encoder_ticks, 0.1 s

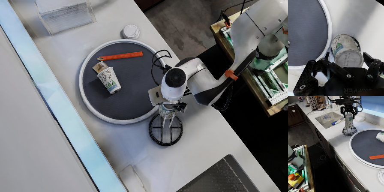R joints 9 11 -4 -111 0 123 -28, 599 53 186, 0 0 -100, -53 85 0, 85. Camera 864 336 1495, -14 -27 -95, -89 46 0
2151,2178,2002,787,2052,3446,1734,85

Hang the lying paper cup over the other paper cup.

2140,2108,1989,771,2046,3394,1709,84
